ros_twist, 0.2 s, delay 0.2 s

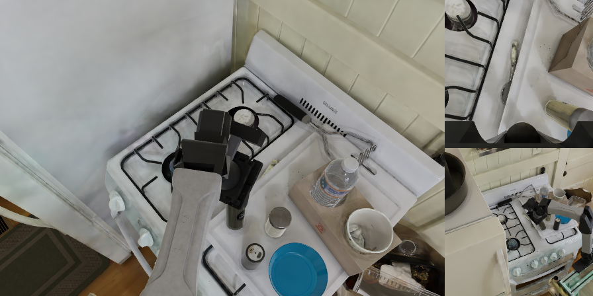R 354 118 142, 42 -22 -88, 4 -97 26, 40. Camera 148 9 815, 38 27 -88, 58 -82 1

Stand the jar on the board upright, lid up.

twist: {linear: {x: -0.009, y: -0.022, z: 0.010}, angular: {x: 0.18, y: -0.36, z: -0.55}}
gripper: {position: 0.000}
